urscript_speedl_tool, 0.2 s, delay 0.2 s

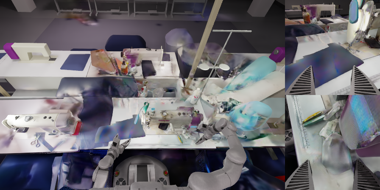R 525 1256 577, -30 95 13, 29 -4 96, 119. L -126 1180 532, 28 50 82, 95 0 -32, 104. Camera 1279, 2 76 65, 100 -2 0

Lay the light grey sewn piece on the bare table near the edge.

speedl(in_tool([0.022, 0.006, 0.007, -0.05, -0.11, 0.02]), a=5) # right
rq_move(15) # right
speedl(in_tool([0.000, 0.000, 0.000, 0.00, 0.00, 0.00]), a=5) # left
rq_move(34) # left
